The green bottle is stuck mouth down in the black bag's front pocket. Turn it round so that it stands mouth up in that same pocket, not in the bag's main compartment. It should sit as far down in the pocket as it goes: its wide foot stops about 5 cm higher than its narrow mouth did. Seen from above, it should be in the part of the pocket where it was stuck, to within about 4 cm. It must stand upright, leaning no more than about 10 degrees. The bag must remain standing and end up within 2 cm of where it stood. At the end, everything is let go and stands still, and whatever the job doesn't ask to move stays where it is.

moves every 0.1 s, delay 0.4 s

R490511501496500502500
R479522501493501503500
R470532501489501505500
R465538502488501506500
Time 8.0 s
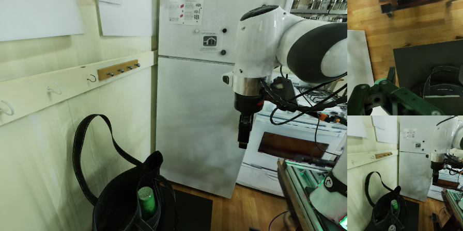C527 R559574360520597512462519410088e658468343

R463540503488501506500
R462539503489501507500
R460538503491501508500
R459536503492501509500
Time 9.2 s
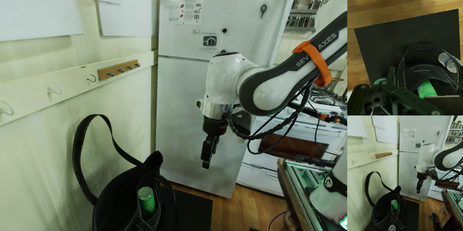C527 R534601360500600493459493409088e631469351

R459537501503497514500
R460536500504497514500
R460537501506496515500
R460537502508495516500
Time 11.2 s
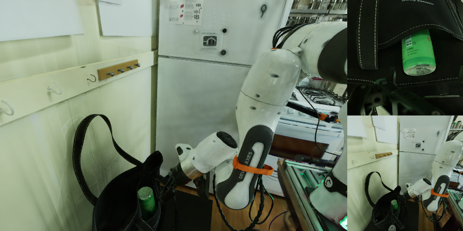C527 R493642362442581510479498402088e581505349

R493505505505498504500
R495502505504499503500
R497500505503499502500
R498499505
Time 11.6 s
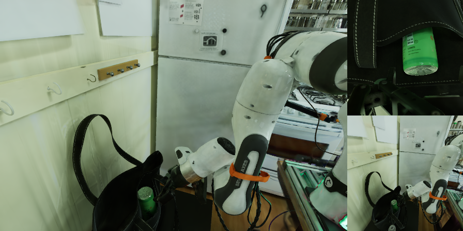C527 R490644363439578512481500402088e578509347

R498498505
R499498504
R500499504
R500500502
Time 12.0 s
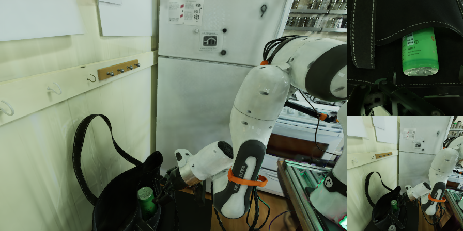C527 R489646363437576513482501402088e577512347

hold
hold
hold
hold
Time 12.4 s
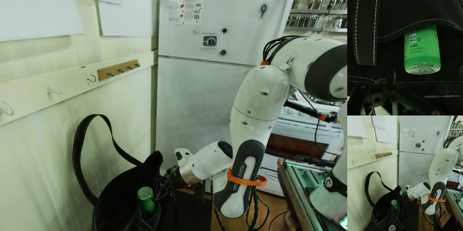C527 R489645364436576514482503402088e576512347

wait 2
R490510501
R481518502
R481519502
R480524503
R481524503
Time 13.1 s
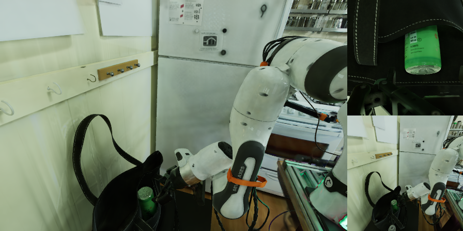C527 R489645364436575514483503402088e576513346

R482523504
R486518503
R488515503
R490514503
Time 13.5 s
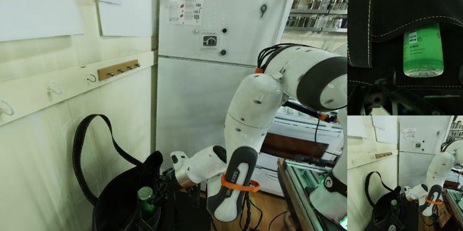C527 R484649364435574514483504402088e574518346

R491513503
R492512503
R492512504
R493512504498501498500
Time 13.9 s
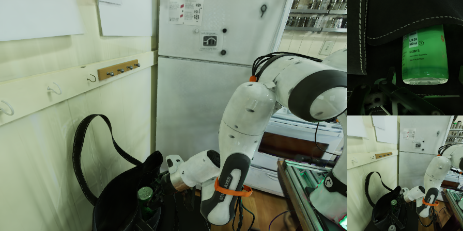C527 R480654365434574514483504401088e572523346

R494512504498501498500
R496510503498501498500
R497508502498501498500
R499506501498501498500
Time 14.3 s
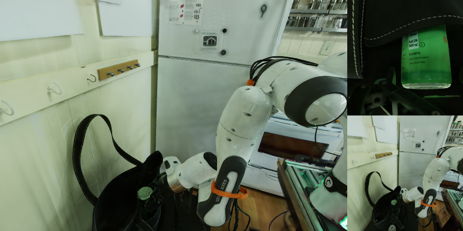C527 R478656365434574514483504401088e571526346

R499504501497501498500
R500504501497501498500
R500504501497501498500
R501503499497501498500
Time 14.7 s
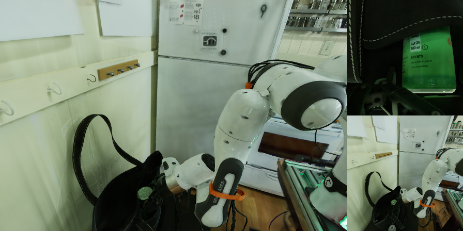C527 R476658366434573515483504402088e570528346

R500502497
R500501496
R500500497
R501499498
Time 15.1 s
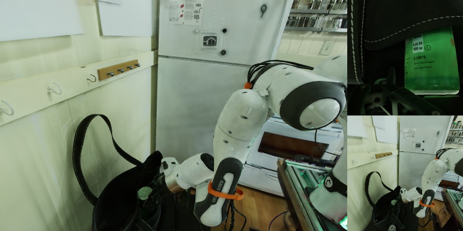C527 R476658367434574515482504402088e570528347

hold
hold
hold
hold
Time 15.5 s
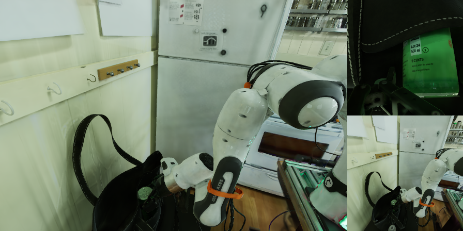C527 R476659366435575513482502402088e570528348

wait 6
R502500500
R502500500
hold
hold
hold
R500500500501500500460
R500500500501500500460
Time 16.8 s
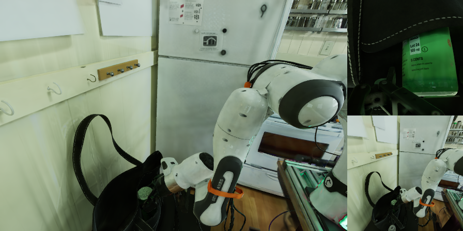C527 R476659366435575513482502402088e570528348

R500500500501500500460
R500500500501500500460
R500500500501500500460
R500501500501500500460
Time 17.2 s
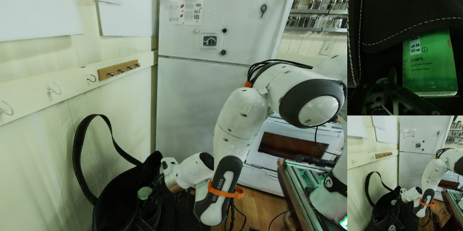C527 R476659366435575513482502402081e570528348

R500501500501500500460
R500501500501500500460
R499501501
hold
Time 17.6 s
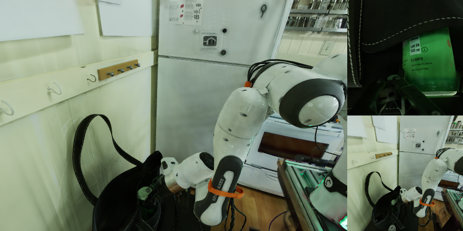C527 R476658366435575513482502402064e570528348

hold
hold
R498493501
R498485501
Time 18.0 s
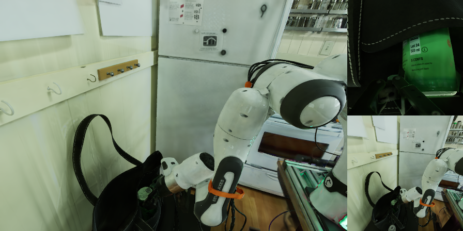C527 R476658365435575514482503402064e570528347

R497475500
R497467499
R498459498
R499452498
R500446497
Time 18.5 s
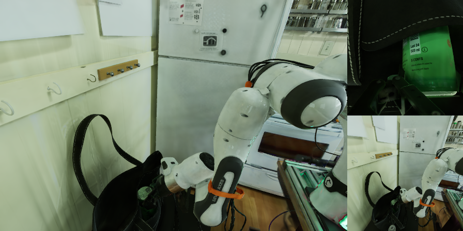C527 R476657366435575514482503402064e571527347

R502442497
R502436496
R503431496
R503427496
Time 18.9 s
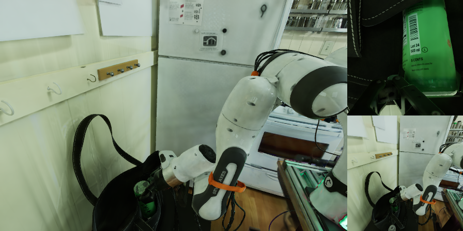C527 R473647365434574514482503402064e573519346

R503424495
R505444496
R507466497
R508486499
